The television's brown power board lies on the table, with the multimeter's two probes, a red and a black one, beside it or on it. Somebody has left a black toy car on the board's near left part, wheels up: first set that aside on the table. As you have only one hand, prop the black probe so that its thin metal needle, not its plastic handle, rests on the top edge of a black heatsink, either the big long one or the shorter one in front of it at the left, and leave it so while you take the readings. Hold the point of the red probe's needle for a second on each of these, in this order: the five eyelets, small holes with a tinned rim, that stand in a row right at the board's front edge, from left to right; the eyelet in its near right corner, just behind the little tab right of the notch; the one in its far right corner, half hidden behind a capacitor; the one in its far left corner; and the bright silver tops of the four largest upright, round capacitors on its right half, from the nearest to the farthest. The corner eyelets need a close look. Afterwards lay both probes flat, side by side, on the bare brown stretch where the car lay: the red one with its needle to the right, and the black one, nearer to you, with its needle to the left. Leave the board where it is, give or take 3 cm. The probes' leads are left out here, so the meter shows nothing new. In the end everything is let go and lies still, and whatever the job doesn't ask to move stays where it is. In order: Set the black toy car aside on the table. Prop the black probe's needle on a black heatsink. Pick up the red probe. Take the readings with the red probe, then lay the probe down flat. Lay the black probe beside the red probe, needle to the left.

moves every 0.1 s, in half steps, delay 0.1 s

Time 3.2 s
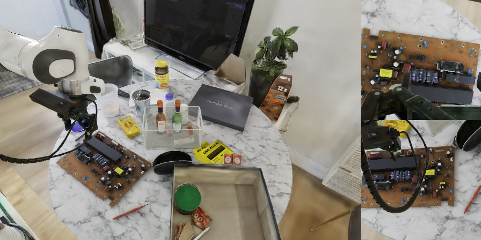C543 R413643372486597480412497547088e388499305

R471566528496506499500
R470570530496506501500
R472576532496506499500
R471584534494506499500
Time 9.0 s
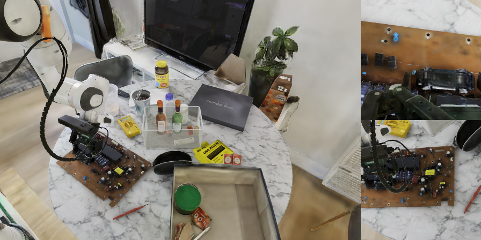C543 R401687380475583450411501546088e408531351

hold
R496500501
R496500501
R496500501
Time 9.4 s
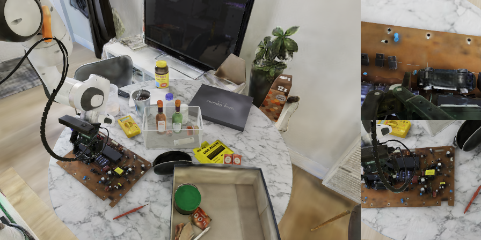C543 R401687380474582450411500546088e408531351

R496500501
hold
R494500499
R493500496
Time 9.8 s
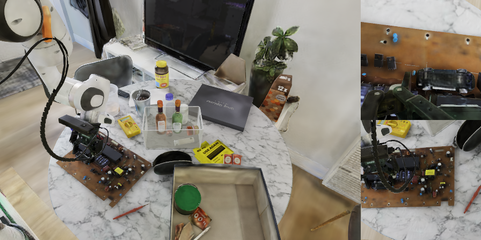C543 R401687380474582450412500547088e408531351

R495500495
R497500495
R497498495
R499498496
R499498496
R499498496
R499498496
R499498496
R499498496
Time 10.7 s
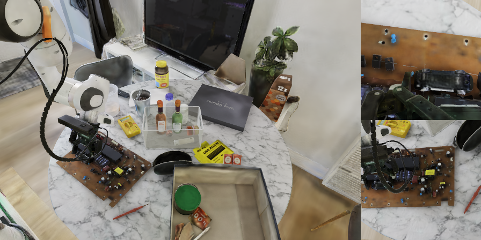C543 R400687380473582450411500546088e408531351

hold
hold
hold
hold
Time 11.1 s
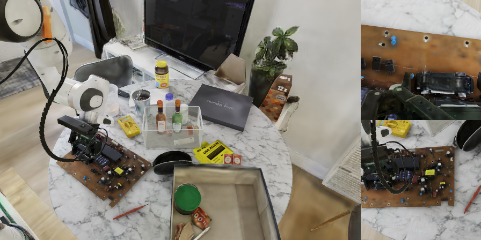C543 R400687379473582449411500546088e408531351

hold
R501496502
R501496502
R501496502
hold
R500500502500500498460
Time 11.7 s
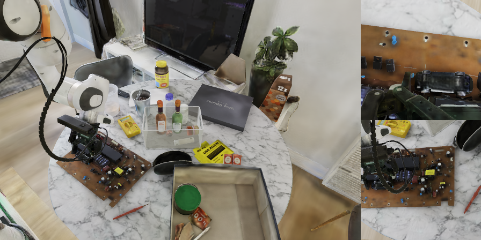C543 R400686380473582450411500546088e408531351

R500502500500500498460
R500502500498500500460
R500502500498500500460
R500502500498500500460
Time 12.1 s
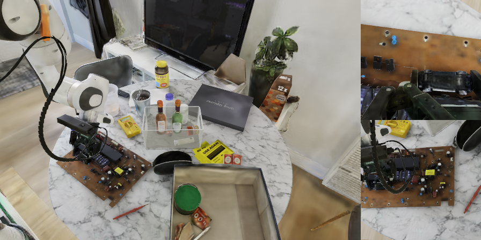C543 R400686380474583450411500546071e408530350

R500502500498500500460
R500502500498500500460
hold
hold
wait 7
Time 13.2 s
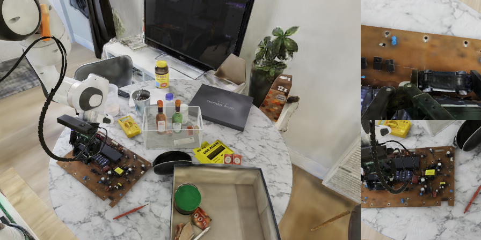C543 R400686380474582450412500547071e408530350

hold
hold
R503502503
R503502503
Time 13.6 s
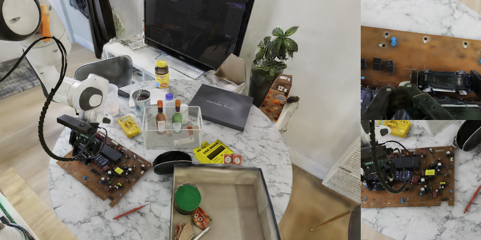C543 R400686380473582450412500547071e408531351

R503502503
R503502503
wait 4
R502498499
R502494499
R500486498
R500478498
R499468496
R497458495
R496458493
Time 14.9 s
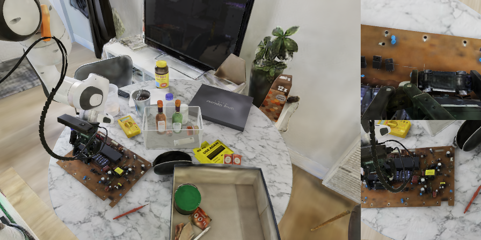C543 R400686380473582450412500547071e408531351

R496462493
R496468493
R496474491
R496476491
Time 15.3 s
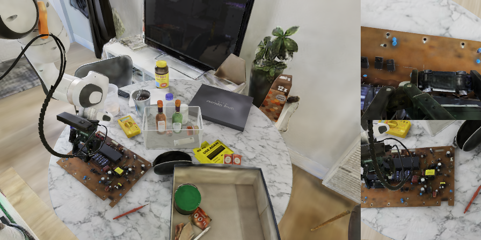C543 R400684381474582449411500546071e407529350

R496478491
R494482490
R494490492
R495496495
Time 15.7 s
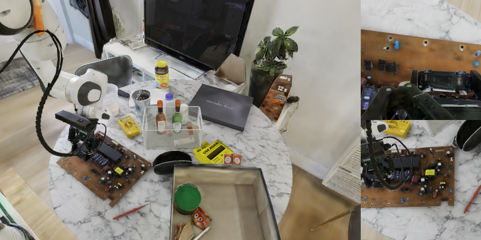C543 R400681380474582449411501546071e406527348

R496502499
R498504501
R499504504
R499504504
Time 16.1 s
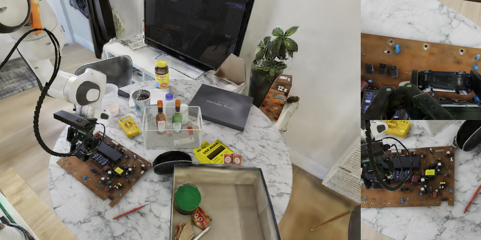C543 R399680379475582449411501546071e406526348

R499504504
R499504504
R499504504
R499504504
R499506504
R501506504
R501506504
R501506504
R501504504
R501504504
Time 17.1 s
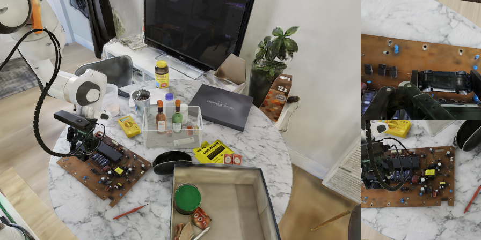C543 R399680379474582449412500547071e406526348

R501502504
hold
hold
hold
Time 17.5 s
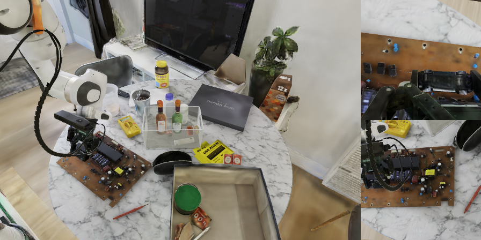C543 R399681379474582449412500547071e406527348

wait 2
R495494478
R490488456
R487486427
R484482406
R486478404
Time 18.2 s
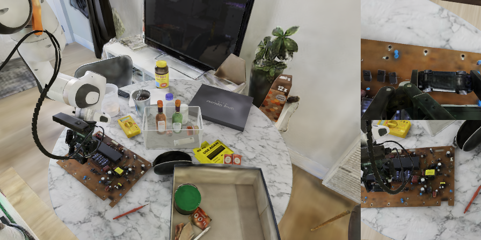C543 R398682375473581448412501547071e406526347

R487478400
R487482400
R488484415505498497490
R491490420
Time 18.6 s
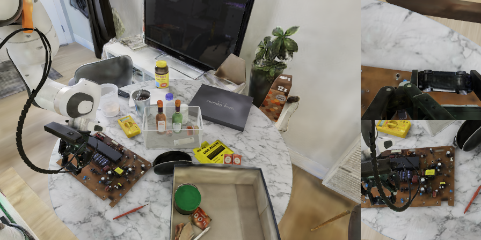C543 R396682362473581448412501547071e406522344

R492496430
R495498437
R499496454
R503498464
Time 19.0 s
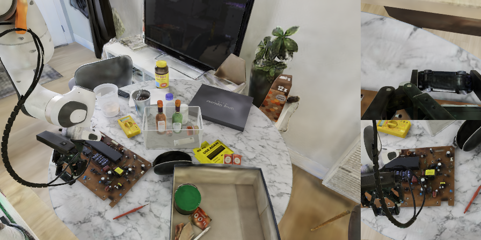C543 R394683354473581448412501547071e406521342

R505500470
R507502473
R507504473
R506508475
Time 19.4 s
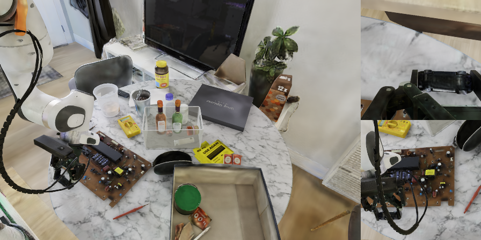C543 R393684351473582449412501547071e406521342

R505512479
R507512481
R506512483
R508512485
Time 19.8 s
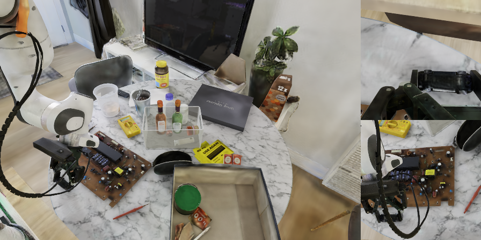C543 R393686349473582449412501548071e406521343

R507508487
R509504490
R509502490
R509500490
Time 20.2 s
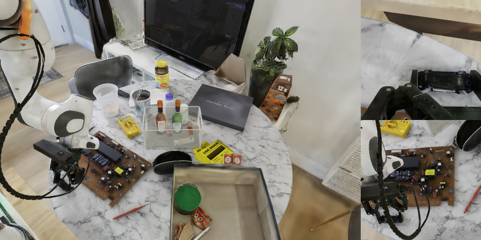C543 R393687349473582449412501548071e407522343

R508500492
R509500490
R509500490
R506498491
R504498493
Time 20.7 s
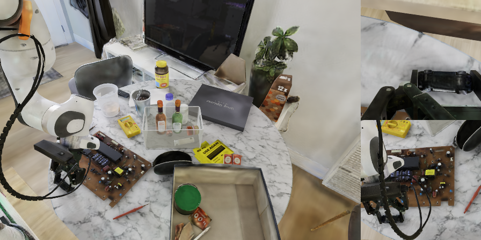C543 R394687348473582450412500547071e407522343

R504498493
R504496493
R503494495
R503494495
R503494497
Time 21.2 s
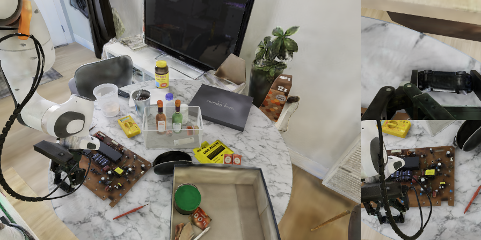C543 R394687348473582450412500547071e407522343

R502494499
R502494500
R502494500
R502494500
R502494500
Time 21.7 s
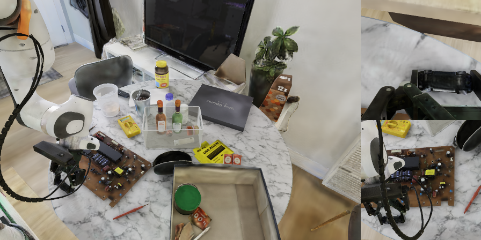C543 R394687347474582449411500546071e406522343

R500494500
R500494502
R500496500
hold
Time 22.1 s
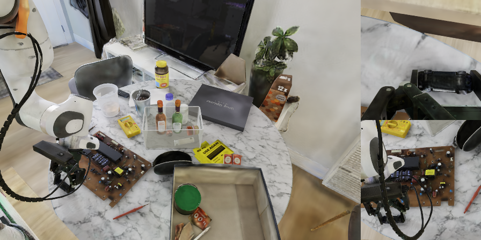C543 R394687347475583450411501546071e406521343

hold
hold
R498500500500502502517
R498500500500502502517
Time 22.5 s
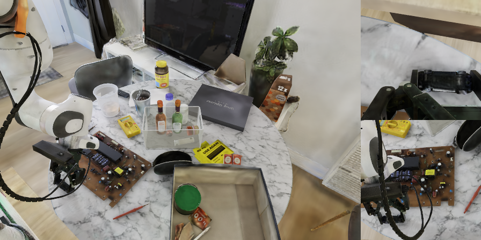C543 R394686347475583450411501546071e406521342

R500500500500502502517
R500500500500502502511
hold
hold
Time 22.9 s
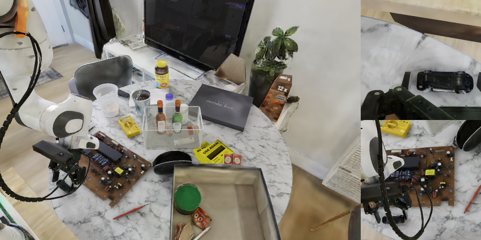C543 R394686347475583450411501546088e406521342

hold
hold
R496500501
R496500501
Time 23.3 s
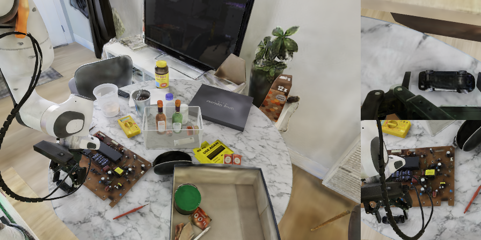C543 R395686347474583450412501547088e406521342

R494500501
R494500501
R496500501
hold
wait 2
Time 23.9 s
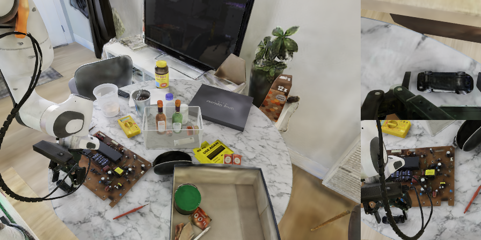C543 R394686347474582450411500546088e406521342

R500488502
R500476502
R500456502
R501440504
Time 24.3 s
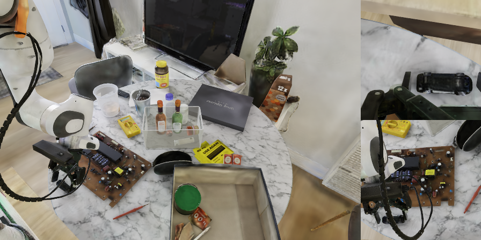C543 R394685347473582449412500547088e406520341

R504434528507500496500
R504432550513500491500
R503444571517500488500
R503456583518502486500
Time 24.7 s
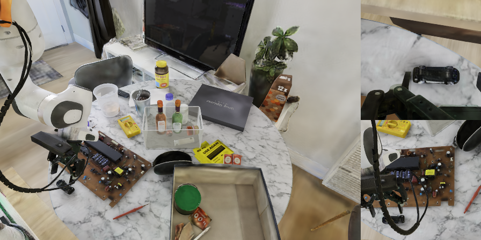C543 R394678352474584452412499547088e403515337

R501468591518504484500
R499482574513504487500
R499490580513506487460
R499496588516506485460
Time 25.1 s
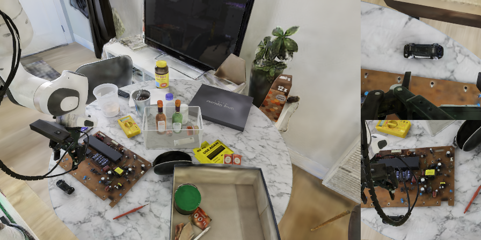C543 R395673363478588459411499546086e400512333

R500498603520508484460
R500500584516506485460
R500504586516506485467
R502508593518506486476
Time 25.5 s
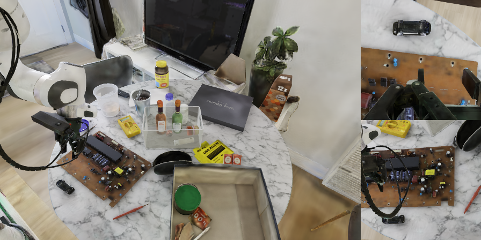C543 R395671375481592466412499548051e398512334

R503510606520506484486
R504514585516504485495
R506518588516504485500
R508522593516504483500
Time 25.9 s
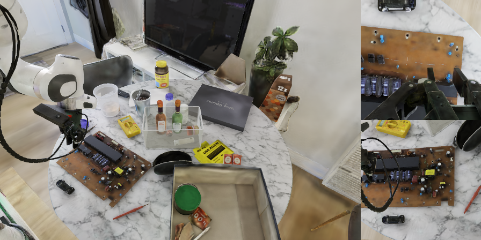C543 R394670387484595474413499550032e397512335

R511522606519504482500
R510522587514504485500
R509524589516504485500
R510526595518504484500
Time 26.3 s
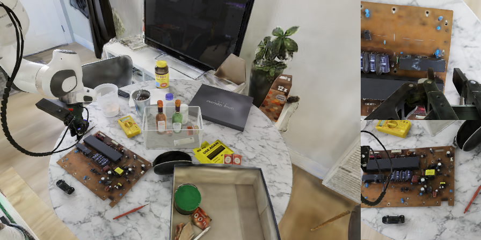C543 R394670399488598482414499551032e396514338

R511528606521504482500
R508526584516504485500
R507530582513504487500
R508530576513504487500
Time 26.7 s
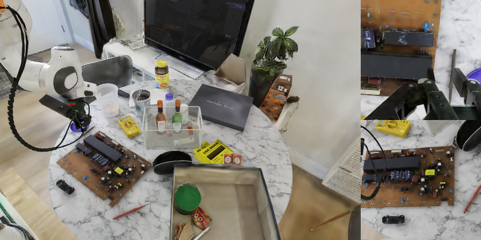C543 R395671410492599490415499552032e395517342

R510530577513502487500
R508528568513502489500
R506530559511502488500
R506530551511502490500
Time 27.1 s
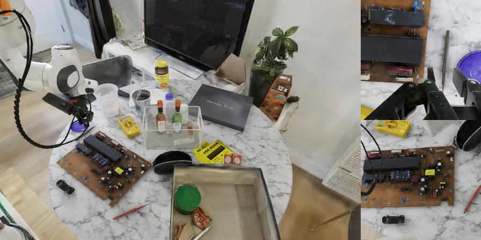C543 R395673418495600495415499553032e394520345

R506528545509502490500
R505526538508502492500
R506526536508502492500
R507522531506502491500
